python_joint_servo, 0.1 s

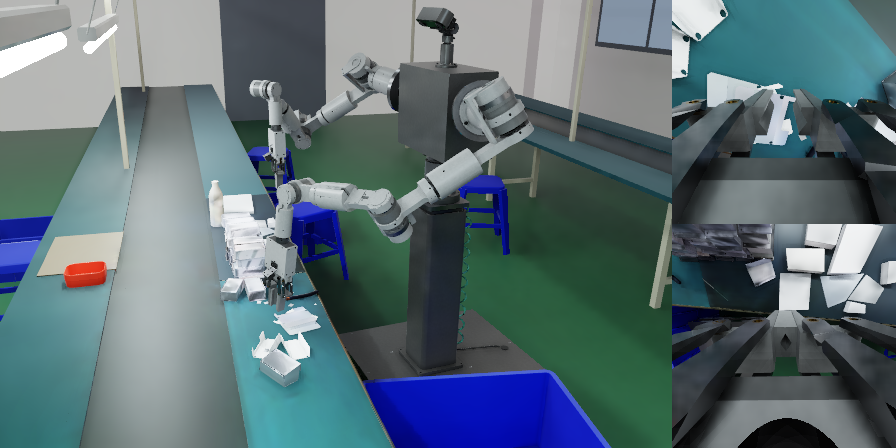R joints 127 -53 -83 -105 56 139 34, 367 -455 247, -1 2 -100, 1 -100 -2, 0. L joints 30 89 -28 -52 -53 75 -86, 531 117 59, 8 -11 -99, 41 -90 14, 22. Camera 924 1745 915, -31 -89 -34, -94 33 0
right.servo_j([2.222, -0.920, -1.444, -1.828, 0.976, 2.432, 0.587])
right.gripper.move(0.000)
left.servo_j([0.528, 1.562, -0.489, -0.915, -0.920, 1.309, -1.502])
left.gripper.move(0.022)

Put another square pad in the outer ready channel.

left.servo_j([0.487, 1.634, -0.464, -0.865, -0.940, 1.353, -1.705])
left.gripper.move(0.024)
